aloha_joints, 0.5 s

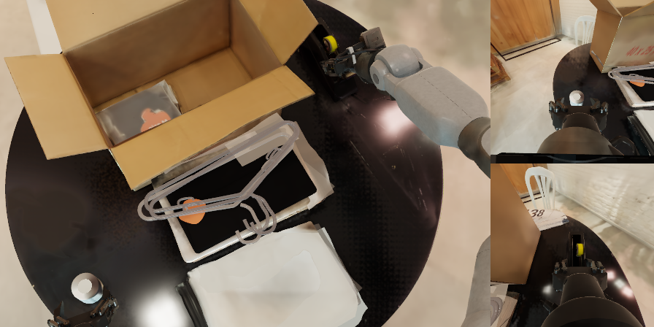R joints 13 39 -79 45 100 -21 -6, 729 -510 60, 64 0 -77, 0 -100 0, 59. L joints -30 -26 107 -116 -99 -6 -40, 473 249 89, 70 -10 -71, -14 -99 0, 88. Camera 142 51 1294, 33 -18 -93, -47 -88 0
[-0.531, -0.463, 1.876, -2.028, -1.729, -0.111, -0.701, 0.99, 0.224, 0.687, -1.371, 0.779, 1.753, -0.364, -0.108, 0.66]

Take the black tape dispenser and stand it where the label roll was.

[-0.499, -0.498, 1.869, -1.984, -1.735, -0.137, -0.687, 1.00, 0.223, 0.685, -1.371, 0.779, 1.753, -0.362, -0.108, 0.21]
